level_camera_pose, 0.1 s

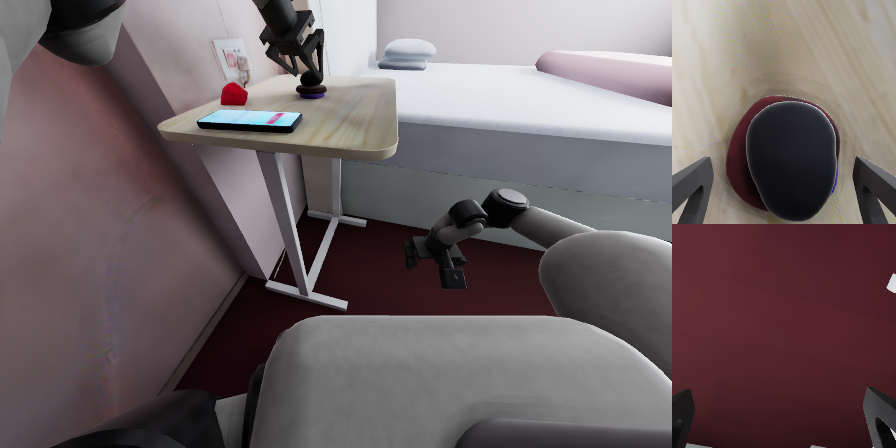R 249 457 280, 2 100 -2, -100 2 1, 89. L -67 66 555, 33 82 46, 81 1 -59, 75. Base. Camera 114, 0 72 70, 100 0 0
R562614320502600498400502501089 L483516389533582546581501441075 B500500500

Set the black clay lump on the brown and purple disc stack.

R562614320502600498400502501090 L480508386533582547581501442084
